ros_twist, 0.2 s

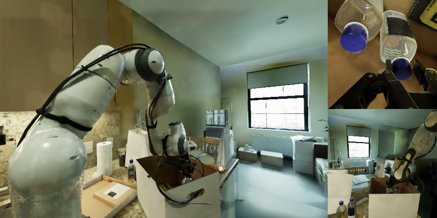R 627 -1 179, 35 1 -94, -2 100 0, 37. Camera -80 -375 574, 80 60 0, 60 -80 -2

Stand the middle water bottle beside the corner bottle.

twist: {linear: {x: -0.002, y: 0.002, z: 0.001}, angular: {x: 0.00, y: 0.00, z: 0.00}}
gripper: {position: 0.037}
